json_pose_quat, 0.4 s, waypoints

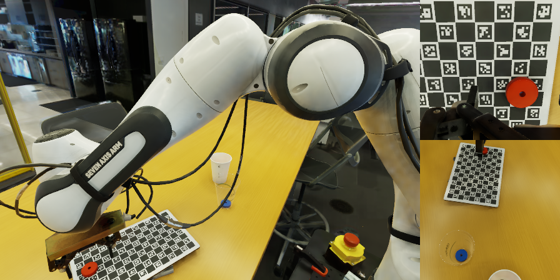R 565 358 35, -8 1 -100, 19 98 0, 83. Camera 120 451 561, 59 -68 -43, -74 -67 4
{"arm": {"position": [0.565, 0.358, 0.035], "rotation": [0.040, -0.098, -0.994, -0.002], "gripper": 0.083}}

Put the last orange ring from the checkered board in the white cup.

{"arm": {"position": [0.571, 0.362, 0.028], "rotation": [0.035, -0.103, -0.994, -0.002]}}
